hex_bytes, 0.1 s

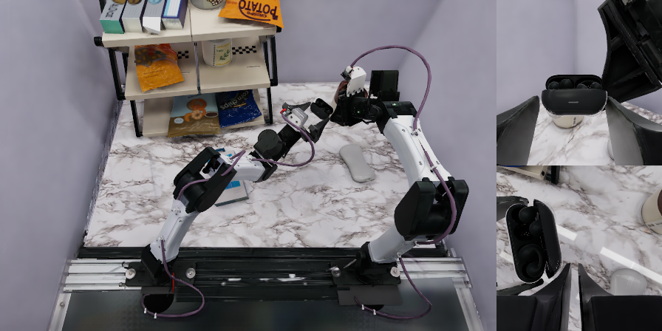R 275 737 612, -45 61 65, 86 11 49, 7. L 215 718 606, 70 -41 59, 65 2 -76, 69. Camera 959, 1 86 50, 100 -1 0

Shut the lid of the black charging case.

7ED7FA8028067EF808F297FF8027F97FE8037F0BA9
